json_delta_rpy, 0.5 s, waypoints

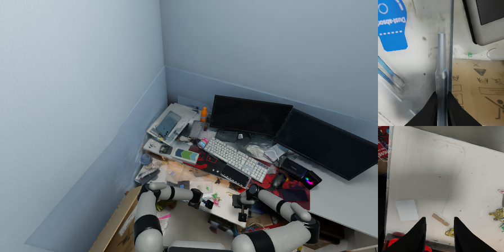R 326 -269 98, 0 -1 -100, 9 100 -1, 26. L 352 -13 13, 0 0 -100, -94 33 0, 9. Camera -56 48 1259, 65 1 -76, 5 -100 3

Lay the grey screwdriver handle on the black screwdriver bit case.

{"right": {"position": {"x": 0.2, "y": 0.1, "z": 0.2}, "grip": 0.30}, "left": {"position": {"x": 9.9, "y": 13.4, "z": 40.6}, "rotation": {"roll": 0.0, "pitch": -0.4, "yaw": 2.4}, "grip": 0.04}}
